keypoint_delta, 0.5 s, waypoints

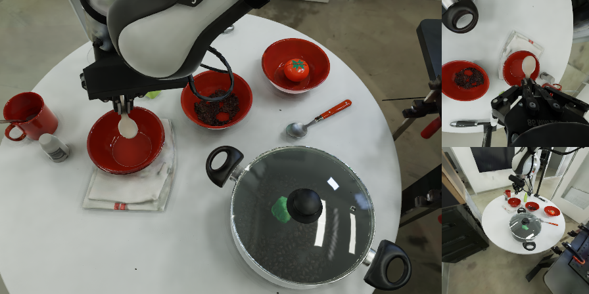R -189 501 344, -23 97 -11, -91 -25 -32, 11. Camera 667, -2 89 46, 100 2 0

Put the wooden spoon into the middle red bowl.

R482573495481496497502500502
